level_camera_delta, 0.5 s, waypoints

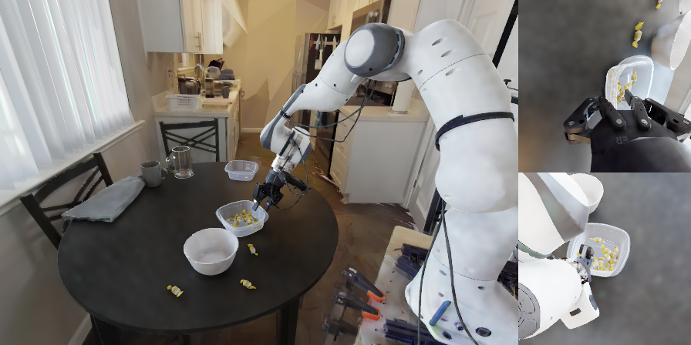R 16 542 836, -45 84 -30, -72 -54 -44, 48. Camera 594, 1 42 91, 100 -2 0

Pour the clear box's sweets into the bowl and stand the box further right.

R493516503503502498498
